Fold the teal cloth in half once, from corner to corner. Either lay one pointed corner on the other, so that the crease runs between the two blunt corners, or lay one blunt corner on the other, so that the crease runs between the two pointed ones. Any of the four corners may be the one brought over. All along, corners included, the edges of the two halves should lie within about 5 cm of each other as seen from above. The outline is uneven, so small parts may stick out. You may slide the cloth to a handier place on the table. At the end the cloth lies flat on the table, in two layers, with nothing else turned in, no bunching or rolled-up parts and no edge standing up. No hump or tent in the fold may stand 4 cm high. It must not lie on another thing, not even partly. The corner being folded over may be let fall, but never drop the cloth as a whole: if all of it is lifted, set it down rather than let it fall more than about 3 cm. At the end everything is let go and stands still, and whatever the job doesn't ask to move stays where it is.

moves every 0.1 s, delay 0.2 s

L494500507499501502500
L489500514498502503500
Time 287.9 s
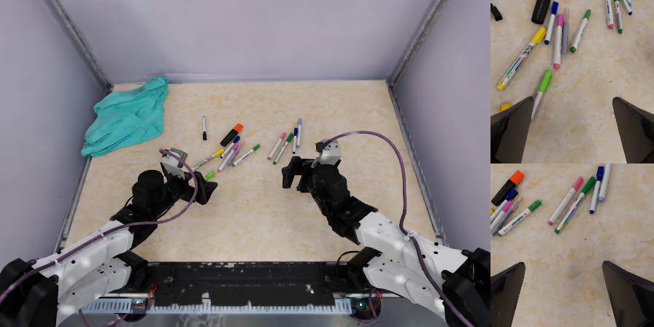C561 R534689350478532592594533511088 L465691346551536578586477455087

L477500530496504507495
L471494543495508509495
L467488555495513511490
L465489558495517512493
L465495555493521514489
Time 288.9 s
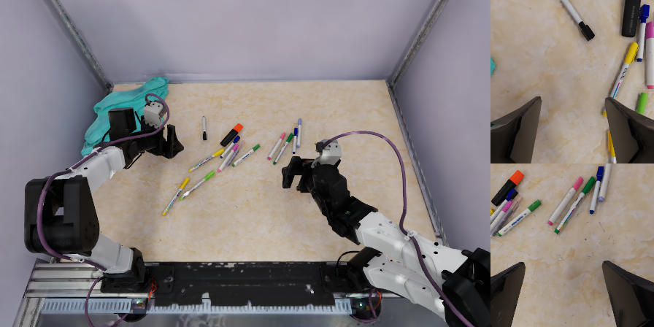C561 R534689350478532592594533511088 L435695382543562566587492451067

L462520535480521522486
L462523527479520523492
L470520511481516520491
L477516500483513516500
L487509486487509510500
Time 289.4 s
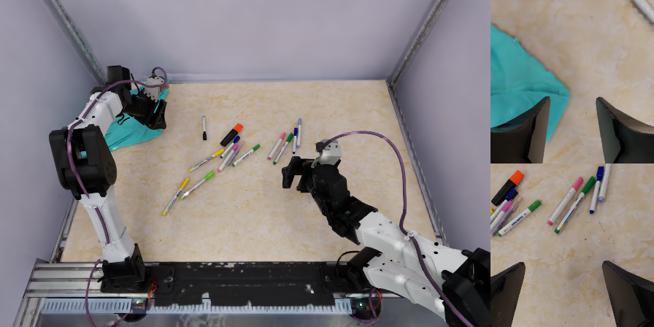C561 R534689350478532592594533511088 L419702405535582546575504434049

L493501486491506505500
L498497488495504502500
L499495493497502501500
L500495497
L500494498
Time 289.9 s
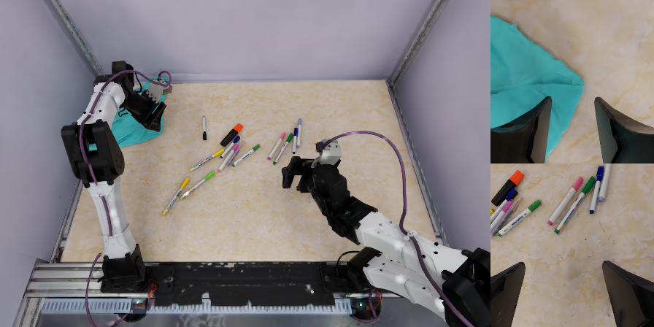C561 R534689350478532592594533511088 L414706403529590532569504428046

L501495499
L501497499
hold
hold
hold
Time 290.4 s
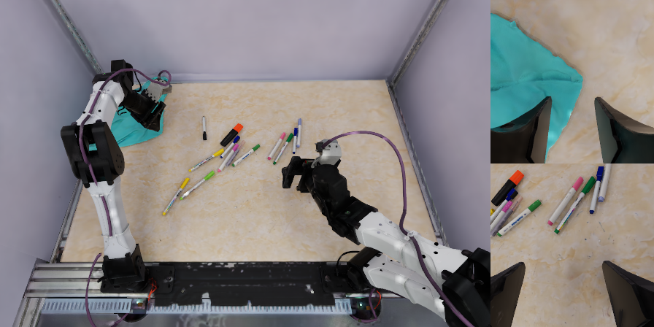C561 R534689350478532592594533511088 L414705403529591531568503427046

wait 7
L501505501
L502510500
L503519499
L503529498
L503530496
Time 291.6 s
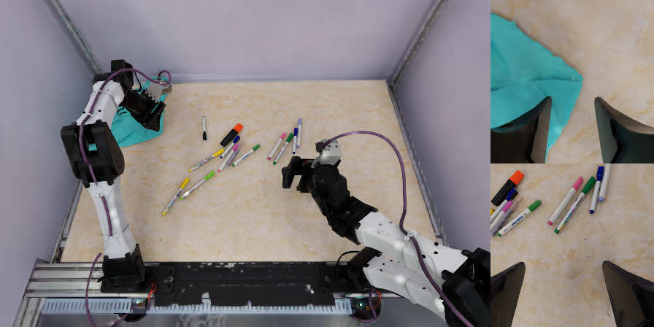C561 R534689350478532592594533511088 L414705403529590532568504427046

L502523499
L502517501
L502517500
L502519498
L502520497
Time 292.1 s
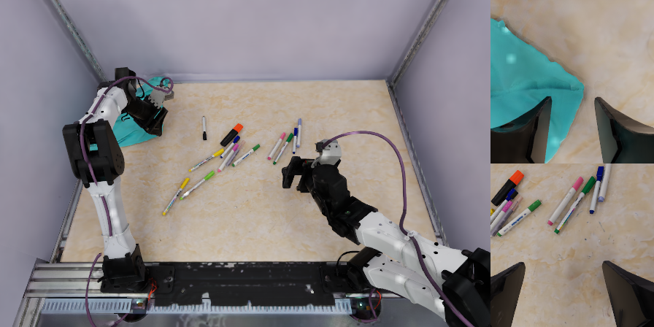C561 R534689350478532592594533511088 L414712403529590532568504427046

L502517497
L502515496
L502513495
L502513494
L502512494
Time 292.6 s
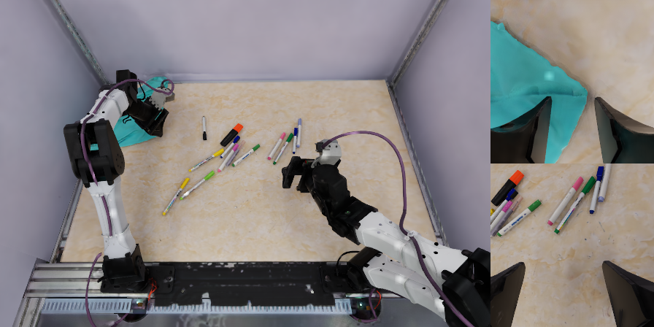C561 R534689350478532592594533511088 L414714404528590533568505427046

L502512494
L502510494
L502509494
L502509494
L502509494
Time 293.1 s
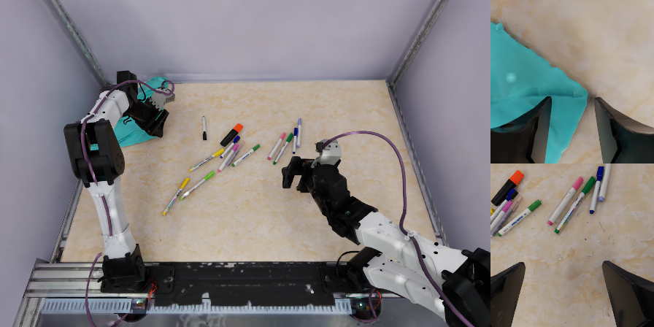C561 R534689350478532592594533511088 L414715404528590534568506427046

L502509494
L502509494
L502509494
L502509494
L502508494
L502509494
L502508494
L502508494497500499460
L502508494497500499460
L502509492496500499466
L500510492496500500491
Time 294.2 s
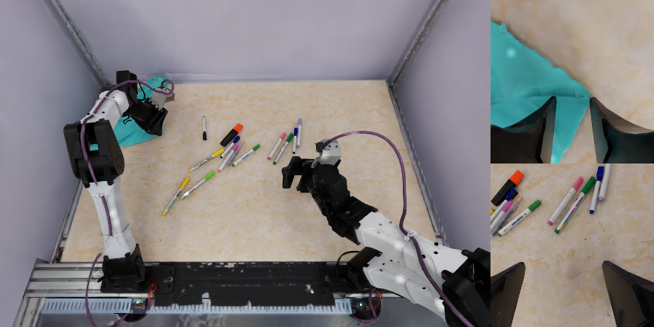C561 R534689350478532592594533511088 L414715404530589534568505427010

L500509492496500500492
L500508493496500500492
L500500493496500500492
L500492493496500500492
L500487494498500499492
L499481495500499497492
L499481496
L500482496
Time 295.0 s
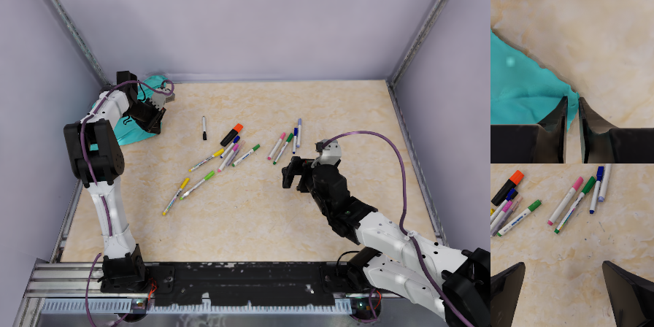C561 R534689350478532592594533511088 L414715404530589534568505427010

L501482496
L501482496
L501482496
L501482496
L501482497
L501483498
L500483503503500500492
L499484508505500500492
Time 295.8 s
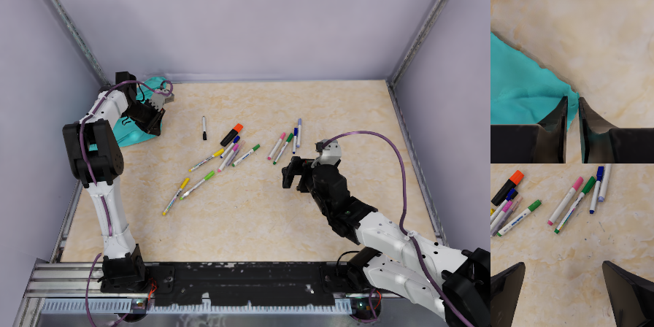C561 R534689350478532592594533511088 L415715401532590531568501427009

L499485511507500501492
L499487513507500501492
L499490512506500501492
L499494511505500501492
L499498510504500501492
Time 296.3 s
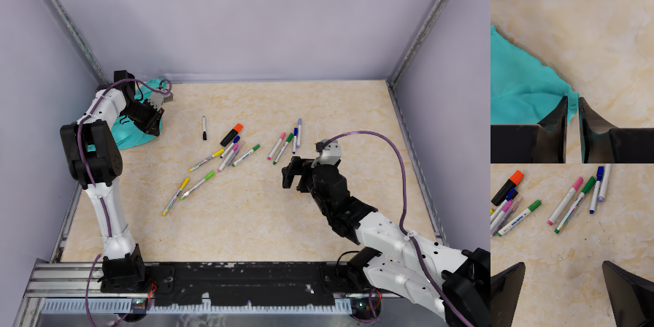C561 R534689350478532592594533511088 L415711400532590530569500427009

L499499509504500501492
L499499508503501500492
L499500506
L500501503
L500504500
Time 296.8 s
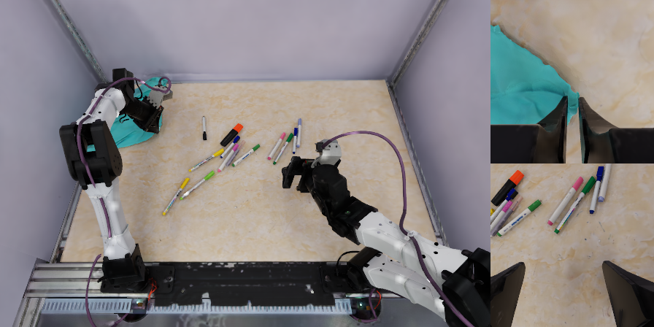C561 R534689350478532592594533511088 L415710402532589533569503427009

L501506497
L501507497
L501507497
L501506497
L501506497
L501506497
L505501493499500499492
L509497490500500498492
L517485483502499497492
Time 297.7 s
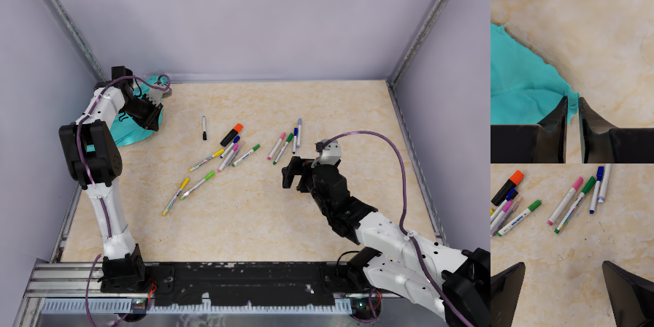C561 R534689350478532592594533511088 L415709403532588535569504427009

L523470477504498495492
L527445475508496494492
L531428478511494492492
L527423483512492493492
L521426485511491493492
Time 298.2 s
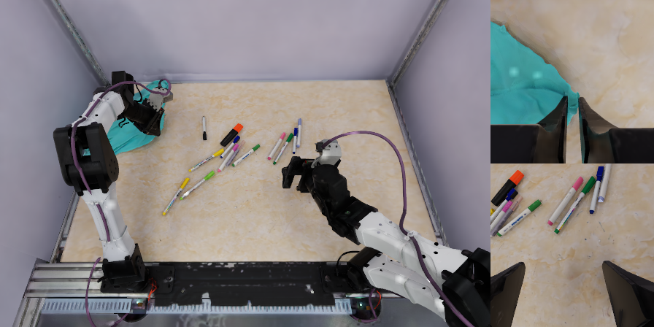C561 R534689350478532592594533511088 L418705397534587536569503428009

L507432492510488496492
L495437496509486499492
L478445505509485503492
L463447515510484507492
L449455523511483511492
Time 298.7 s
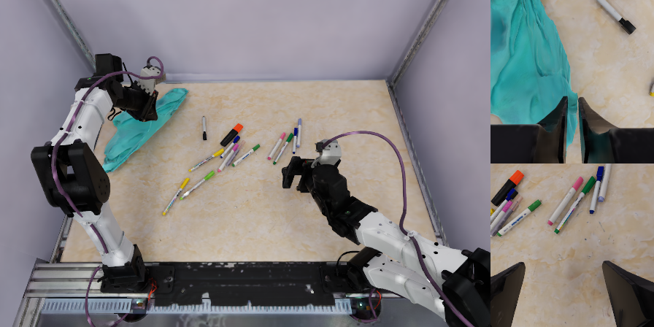C561 R534689350478532592594533511088 L423679396534578553576510436009

L440466528510483513492
L437488531507483513492
L437507533504484513492
L438521532503485513492
L437523534504486514492
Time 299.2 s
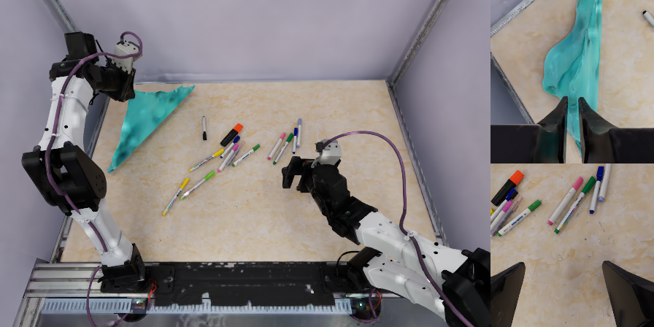C561 R534689350478532592594533511088 L406666405519572566583525450009

L439524535505487514492
L441523537506487513492
L446529535504487512492
L452537530501488510492
L458545526498488510492
